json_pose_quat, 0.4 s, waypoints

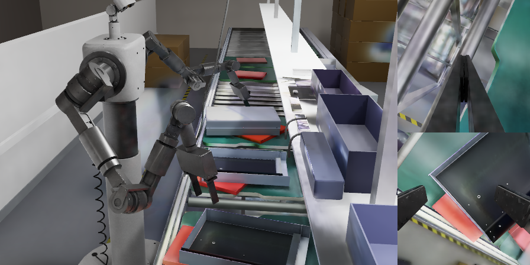R 403 -423 152, 27 1 -96, 62 -77 16, 94. L 547 972 45, 43 19 -88, 42 -91 0, 0. Camera 518 -1776 872, -10 93 -34, 99 10 0
{"right": {"position": [0.403, -0.423, 0.152], "rotation": [0.040, 0.931, 0.337, 0.133], "gripper": 0.094}, "left": {"position": [0.547, 0.972, 0.045], "rotation": [0.051, -0.948, -0.207, -0.238], "gripper": 0.000}}

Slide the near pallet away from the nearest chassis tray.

{"left": {"position": [0.546, 0.974, 0.041], "rotation": [0.052, -0.947, -0.207, -0.239]}}
